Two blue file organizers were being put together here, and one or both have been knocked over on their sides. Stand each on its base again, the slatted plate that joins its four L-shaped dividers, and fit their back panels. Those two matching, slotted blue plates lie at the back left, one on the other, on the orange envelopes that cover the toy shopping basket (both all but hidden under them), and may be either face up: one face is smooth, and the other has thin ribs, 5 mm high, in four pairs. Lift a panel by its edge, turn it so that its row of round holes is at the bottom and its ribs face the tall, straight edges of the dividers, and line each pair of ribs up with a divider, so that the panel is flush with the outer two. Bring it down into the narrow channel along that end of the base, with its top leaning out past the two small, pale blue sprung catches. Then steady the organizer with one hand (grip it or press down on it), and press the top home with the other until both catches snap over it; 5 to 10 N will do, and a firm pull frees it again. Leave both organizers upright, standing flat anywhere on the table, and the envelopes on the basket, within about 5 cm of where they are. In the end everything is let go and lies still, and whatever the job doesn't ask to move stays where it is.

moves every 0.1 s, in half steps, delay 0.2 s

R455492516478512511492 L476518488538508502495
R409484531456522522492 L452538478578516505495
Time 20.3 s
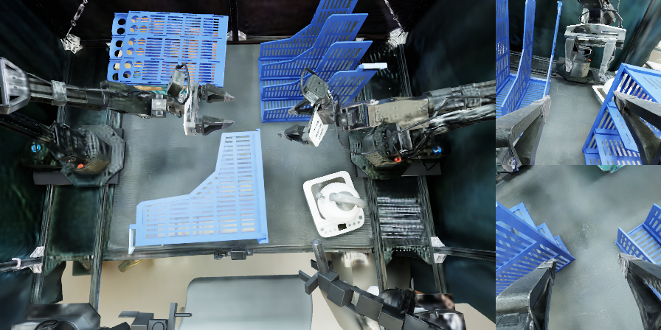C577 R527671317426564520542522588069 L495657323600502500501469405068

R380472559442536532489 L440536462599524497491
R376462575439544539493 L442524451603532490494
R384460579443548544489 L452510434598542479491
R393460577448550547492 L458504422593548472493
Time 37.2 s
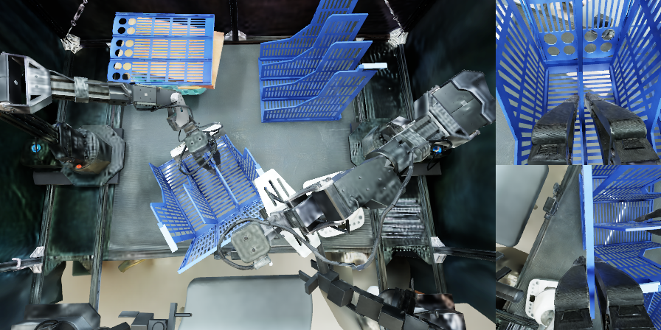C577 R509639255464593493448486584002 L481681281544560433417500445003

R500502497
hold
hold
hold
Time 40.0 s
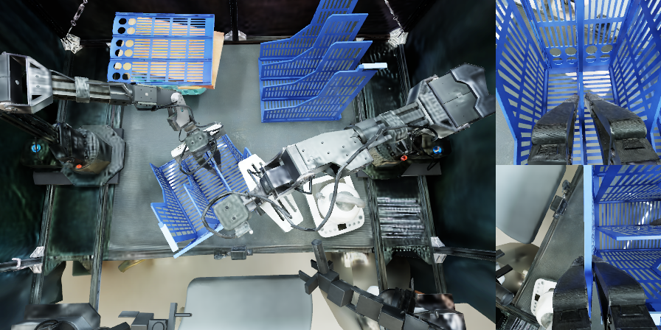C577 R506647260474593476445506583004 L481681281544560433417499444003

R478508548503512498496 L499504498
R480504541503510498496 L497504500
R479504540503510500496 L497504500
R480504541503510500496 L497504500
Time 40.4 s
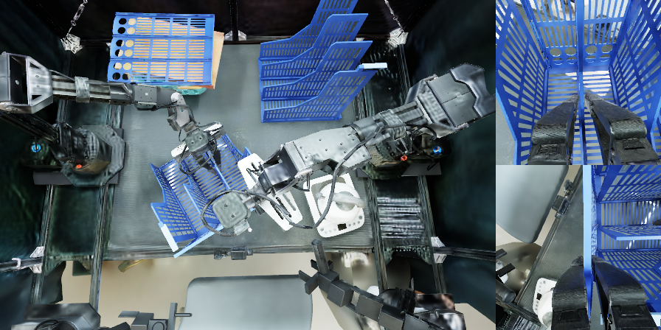C577 R506647260475594476445507583005 L481681281544560433417499444003

R480504541503512500496 L499504498
R480504541503510500496 L499504498
R480506541503510500496 L499504498
R480506541503510500496 L499504498
R480504541503510500496 L497506500
R480504541503512500496 L497506500
R480506541503510500496 L499504498
R480506541503510500496 L499504498
R480504541503510500496 L499504498
R480504541503510500496 L497506500
R480506541503510500496 L497504500
R500500500500500500496 L500500500500500500498
L500500500
hold
R496500505
R497500507
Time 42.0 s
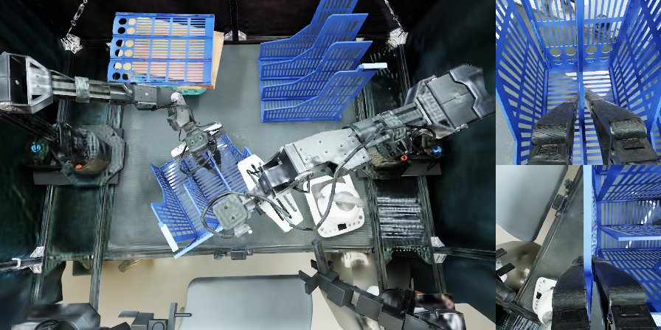C577 R506647260475594476444506583005 L481681281544559433417499444003

R496500505
R500500503505504504496
R499498498512506506496
R499494496517506510496
R501494494518506512496
R499484496513506511497
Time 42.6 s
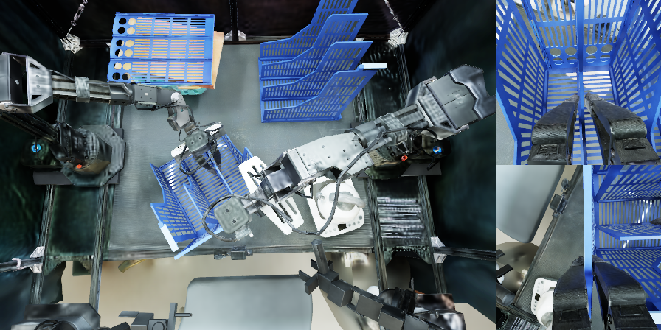C577 R506647260472594482446500584003 L481681281544559433417500445003

R499472496509504509498
R500462497505502506498
R502452496502502506498
R510452490497500507498
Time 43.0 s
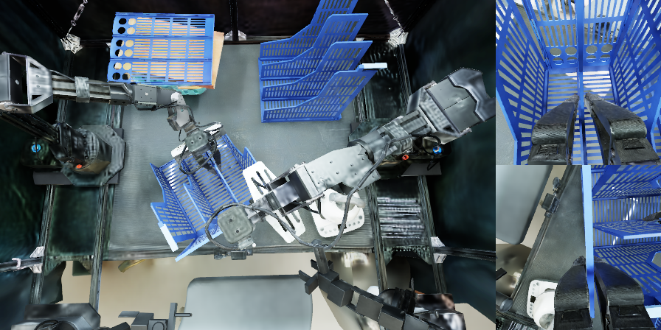C577 R506646259470595489448494585002 L482681281545559433417500444003

R518456487497498507498 L497506500
R521476488
R519480489
R513484493
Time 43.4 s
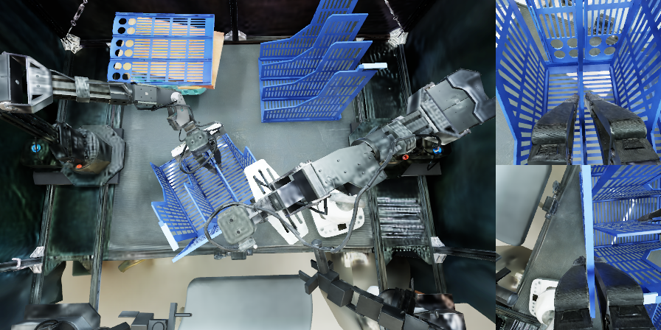C577 R507641258469594488449494586002 L482682282545559433417500444003

R511484495
R509484496
R511484495
R508490497
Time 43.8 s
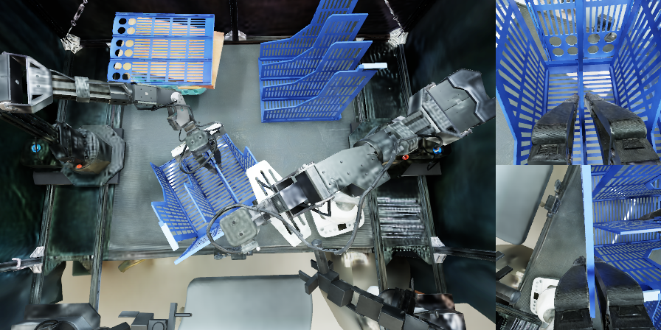C577 R508640258468594488449494586002 L482682282545559433417500444003

R503496498
hold
hold
hold
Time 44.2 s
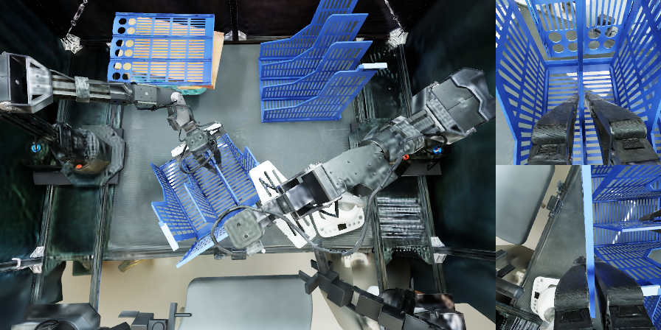C577 R509639258468594488448493585002 L482682282545559433417500444003

R500504503503502498498
R502508506504504495498
R497508510504504495498
R489512513
R488510511
R490512510
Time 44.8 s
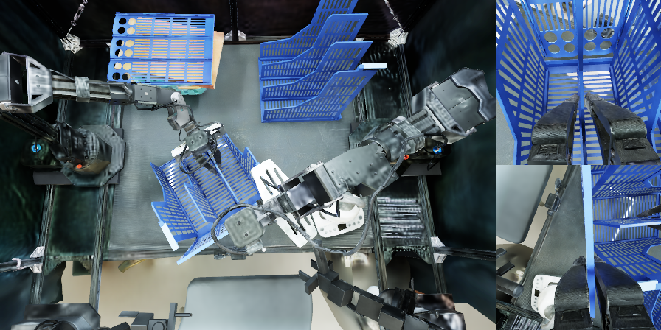C577 R509639258469594489449493586002 L482682282545559433417500444003

R491512509
R490512507
R490512507
R490512507
R493510507
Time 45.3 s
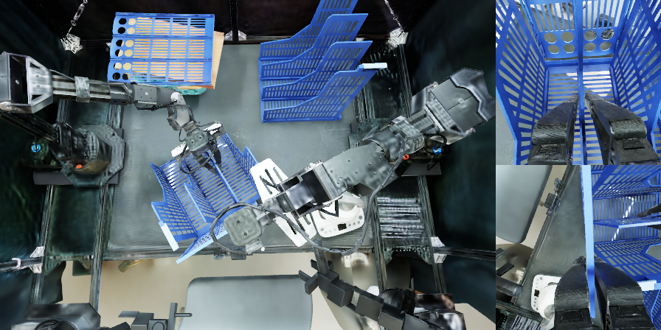C577 R509639259469595490450493586002 L482682282545559433417500444003

R497506502
hold
hold
hold
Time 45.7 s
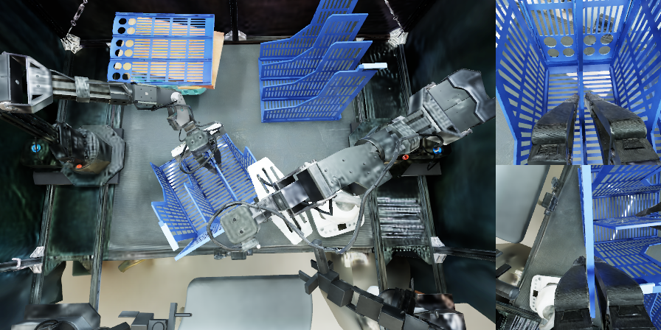C577 R508640260470595490450493586002 L482682282545559433417500444003

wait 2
R496500505 L498504501
R494504512 L498508501
R493510510 L499508498
R496516508 L499506498
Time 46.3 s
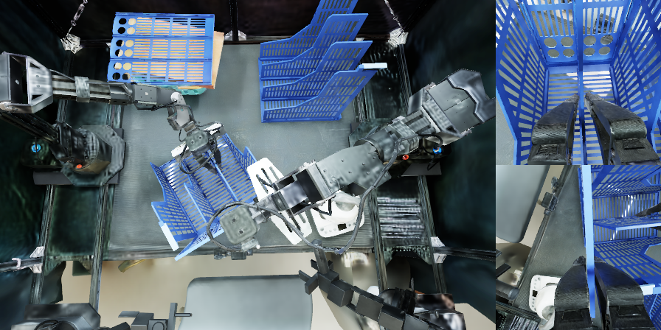C577 R508640260470595490449493586002 L482682282545559433417500444003

R499530506 L499506498
R504540505 L500506500
R504538505 L500506500
R506530505 L500506500
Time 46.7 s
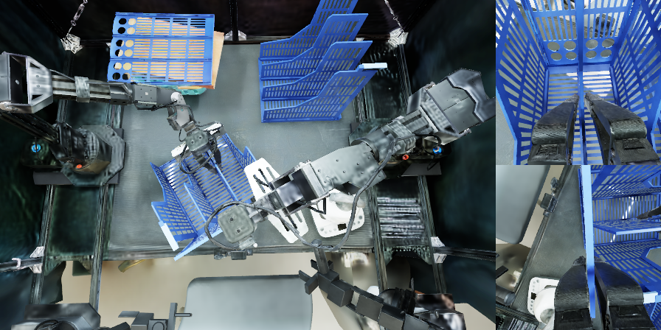C577 R507646260470595490449493586002 L482682282545559433417500444003

R509518506 L500506500
R509510506499500498498 L500506500
R504508509 L500506500
R502508513497502492498 L499506498
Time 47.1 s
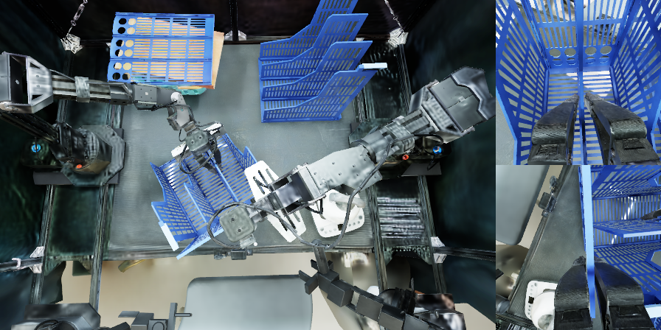C577 R507647260469594489449493586002 L482682282545559433417500444003

R495506524493502490498 L499506498
R489504533489502488498 L499506498
R485504538489502488498 L500506500
R482504540487504489498 L500506500
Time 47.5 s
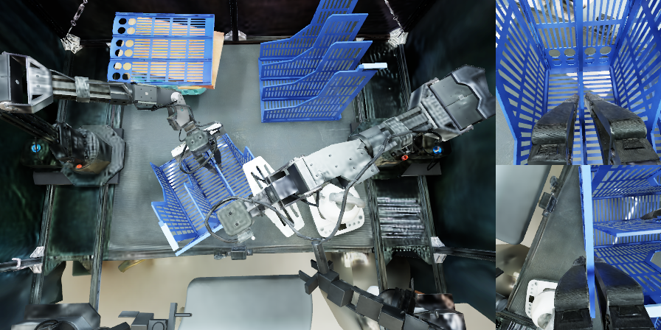C577 R505647263472595485449499586002 L482682282545559433417500444003

R483506537491506491498 L500506500
R484508539495506494498 L500506500
R487508534499506496498 L499506498
R489506530499508496498 L499506498
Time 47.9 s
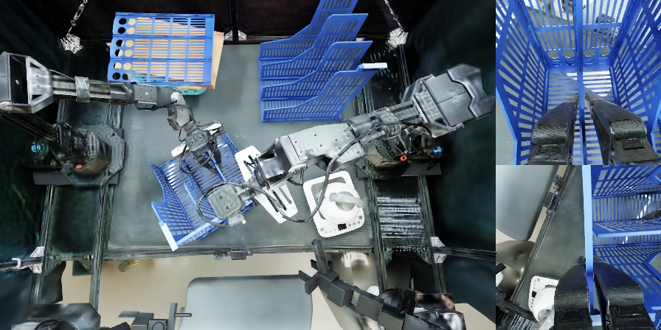C577 R504647265476595479447505585002 L482682282545559433417500444003

R499502508500504497498 L499506498
R502498499502502499498 L499506498
L499506498
L499506498
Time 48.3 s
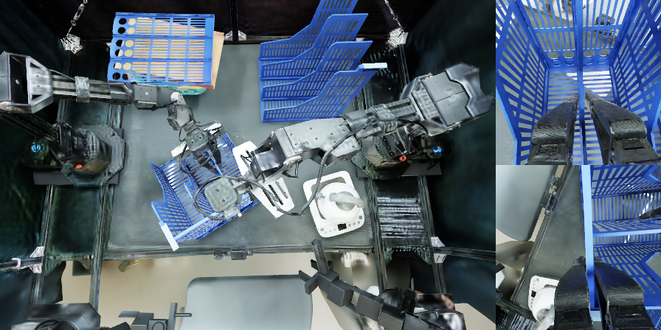C577 R503647267476595479449506586002 L482682282545559433417500444003

L499506498
L499506498
L499506498
L499506498
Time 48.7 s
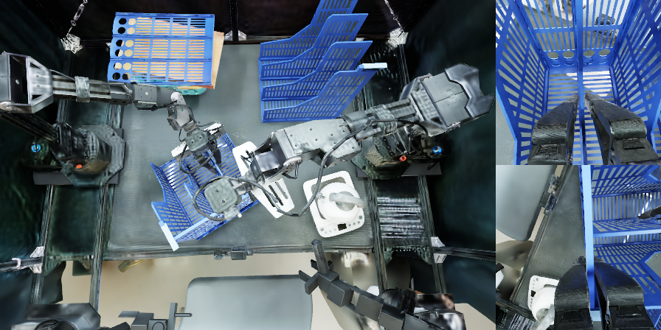C577 R503647267476595480449505586002 L482682282545559433417500444003

L499506498
L499506498
L499506498
L499506498
L499506498
L499506498
L499506498
R501496502498500501515 L498504501500500500517
R501496502498500501515 L497504502500500500517
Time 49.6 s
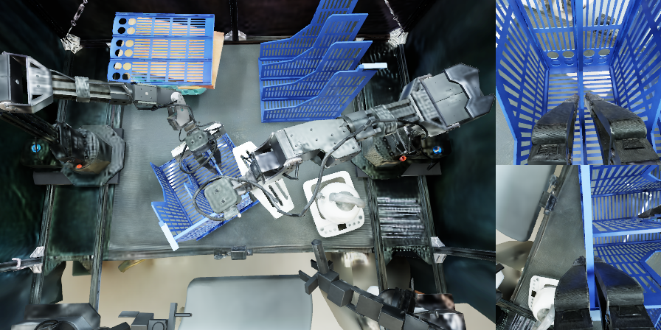C577 R503647267476595480449505586003 L481682282545560433417500444005

R501494502500498500528 L498498504500500500531
R503494500500498500519 L502488503500500497520
R506482501498498501515 L498478514499500496512
R507478503498498501506 L495466524498498494500
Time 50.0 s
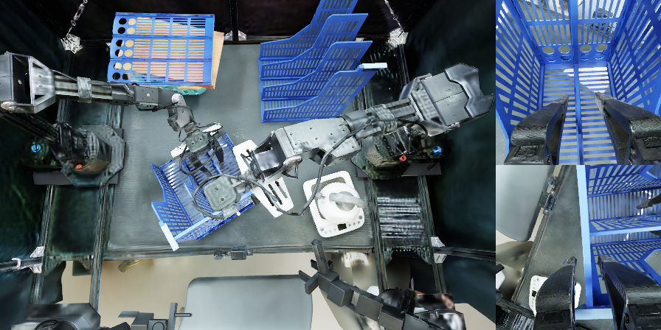C577 R503646268476595480450506587032 L480684282542561433417498445037

R510458507 L484448543500498493500
R513444511 L475432555500498493500
R518424514 L477432571499478491500
R522412516 L484438583496460488500
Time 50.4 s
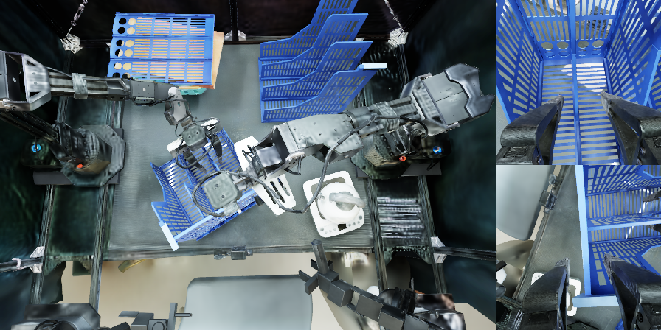C577 R504641269477595480451506587037 L476680287541561433417496445038

R517438510 L498452593489428485500
R508474504 L509462597483404483500
R503498498 L512460602477390482500
L511456608472386481500
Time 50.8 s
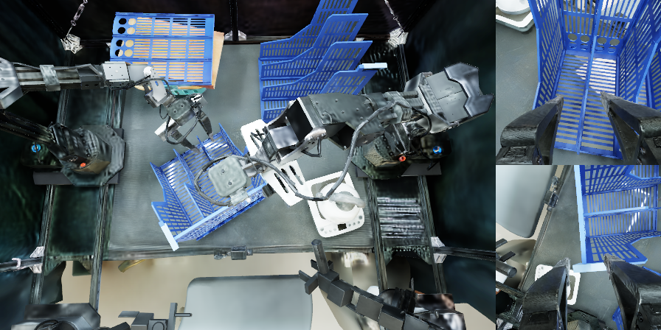C577 R507630271475595480451506587037 L475673303566556450442495419038

L501452615466388480500
L489454621462388481500
L474458625454392484500
L463462623449394485500
